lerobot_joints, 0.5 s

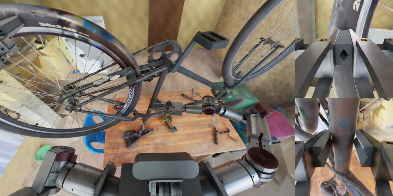R joints -19 42 28 -110 87 24 7, 390 8 382, 23 95 -21, 94 -27 -19, 31. L joints 63 -93 -81 -45 13 -72 -102, 259 362 919, 100 10 1, 2 -8 -100, 0. Camera -60 46 1019, 64 -1 -77, -1 -100 1
{"right_j1.pos": -19.2, "right_j2.pos": 42.3, "right_j3.pos": 27.7, "right_j4.pos": -110.1, "right_j5.pos": 87.5, "right_j6.pos": 24.3, "right_j7.pos": 7.1, "right_grip.pos": 38, "left_j1.pos": 62.7, "left_j2.pos": -93.3, "left_j3.pos": -81.3, "left_j4.pos": -45.5, "left_j5.pos": 12.7, "left_j6.pos": -71.9, "left_j7.pos": -102.0, "left_grip.pos": 0}

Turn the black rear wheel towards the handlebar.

{"right_j1.pos": -19.2, "right_j2.pos": 42.3, "right_j3.pos": 27.7, "right_j4.pos": -110.1, "right_j5.pos": 87.5, "right_j6.pos": 24.3, "right_j7.pos": 7.1, "right_grip.pos": 24, "left_j1.pos": 64.7, "left_j2.pos": -94.8, "left_j3.pos": -82.1, "left_j4.pos": -44.8, "left_j5.pos": 11.0, "left_j6.pos": -71.5, "left_j7.pos": -103.8, "left_grip.pos": 0}
